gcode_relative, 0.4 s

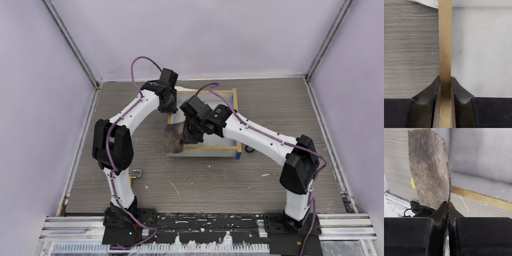R 251 100 184, 32 48 -82, 3 -87 -50, 2. L 430 172 126, 51 1 -86, 1 -100 0, 13. Camera -167 8 939, 53 7 -85, 4 -100 -5

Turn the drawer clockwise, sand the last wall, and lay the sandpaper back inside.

T1 G91 G1 X-0.3 Y0.3 Z0.0 A0.3 B-0.1 C0.1 S0.0
T2 G91 G1 X0.0 Y0.0 Z0.0 A0.0 B0.0 C0.0 S0.0
